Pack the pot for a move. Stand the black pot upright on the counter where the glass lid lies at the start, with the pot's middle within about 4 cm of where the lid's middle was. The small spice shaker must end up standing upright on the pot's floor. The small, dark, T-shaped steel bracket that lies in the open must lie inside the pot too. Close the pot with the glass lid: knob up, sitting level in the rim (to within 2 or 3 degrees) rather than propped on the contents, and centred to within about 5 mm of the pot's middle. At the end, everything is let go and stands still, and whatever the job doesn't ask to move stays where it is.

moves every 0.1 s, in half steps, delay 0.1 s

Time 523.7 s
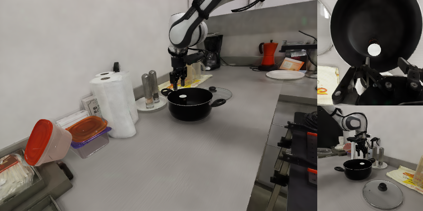C526 R520575443498600500440499420067e600460367

R522490386499490494506
R520488392502488497508
R521488395504488498500
R521486395504488498500
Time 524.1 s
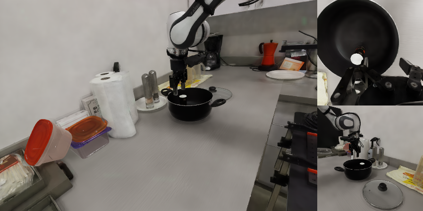C526 R519575429499600499444498417075e601456362

R521486395504490498500
R520486396504490498500
R520486399504490498500
R519488401504488498506
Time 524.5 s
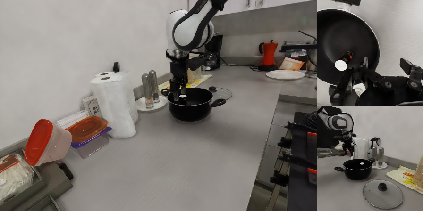C526 R518575414499600499448498414076e603451356

R519488401504488498506
R518490402504488498506
R518492402504488498500
R517494404504490498500
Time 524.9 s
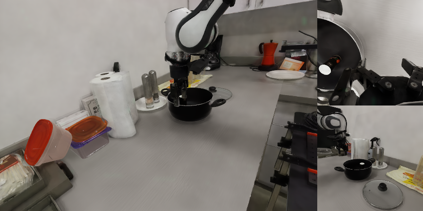C526 R517575399500600499453499412083e605448351

R517496404503490500500
R517500407504490501500
R517502407504488501500
R516504408506488499500
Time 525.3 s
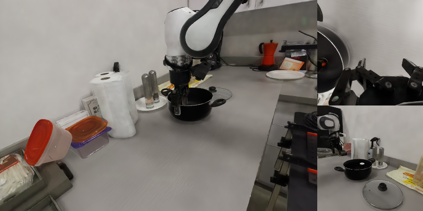C526 R515577384499600498458498409083e606446347

R516504408504488498500
R515506410504488498500
R514506412504490501500
R513508413504490501500
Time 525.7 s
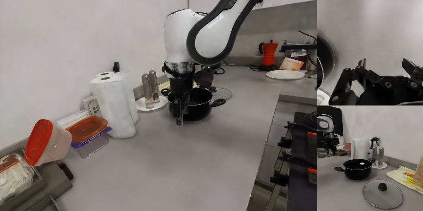C526 R514580368500600498464498407083e606445343

R513508413504490501500
R513508413506488499500
R511508415506488499500
R510510414506488499500
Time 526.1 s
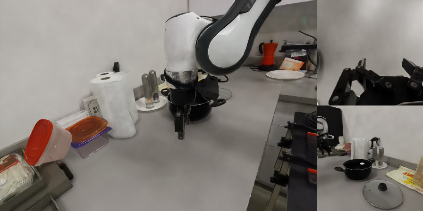C526 R513582355500600498469498405083e605445340

R509510415504488501500
R509514415503490500500
R506516416503490500500
R503520416503488500500
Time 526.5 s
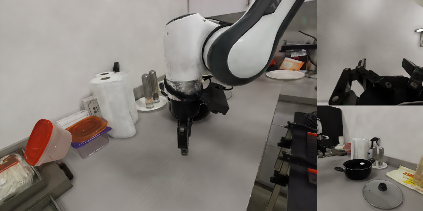C526 R513584341500600499474499403083e604445336

R500522417504488501500
R500522417503488500500
R500522417503490500500
R499522416503490500500
